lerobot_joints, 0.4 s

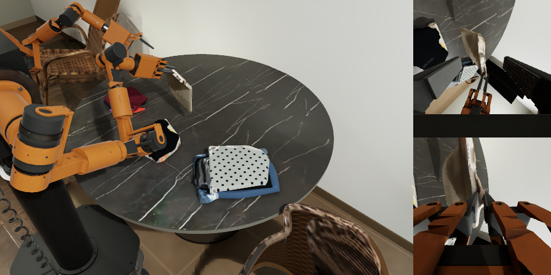R joints 150 -103 -133 -83 -7 90 -42, 622 9 332, 87 6 -49, 50 -8 86, 9. L joints -124 -69 132 -116 -37 69 -128, 606 141 344, 53 -62 -58, 71 -6 71, 70. Camera -84 -955 1053, 50 54 -68, 73 -68 0
{"right_j1.pos": 150.1, "right_j2.pos": -103.3, "right_j3.pos": -132.8, "right_j4.pos": -83.1, "right_j5.pos": -7.5, "right_j6.pos": 89.9, "right_j7.pos": -42.3, "right_grip.pos": 12, "left_j1.pos": -124.0, "left_j2.pos": -69.2, "left_j3.pos": 132.2, "left_j4.pos": -116.3, "left_j5.pos": -37.2, "left_j6.pos": 68.5, "left_j7.pos": -127.9, "left_grip.pos": 97}

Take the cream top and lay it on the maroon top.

{"right_j1.pos": 150.1, "right_j2.pos": -103.4, "right_j3.pos": -132.8, "right_j4.pos": -82.8, "right_j5.pos": -6.8, "right_j6.pos": 89.2, "right_j7.pos": -42.6, "right_grip.pos": 0, "left_j1.pos": -124.4, "left_j2.pos": -68.3, "left_j3.pos": 133.3, "left_j4.pos": -116.2, "left_j5.pos": -37.4, "left_j6.pos": 67.6, "left_j7.pos": -128.5, "left_grip.pos": 100}
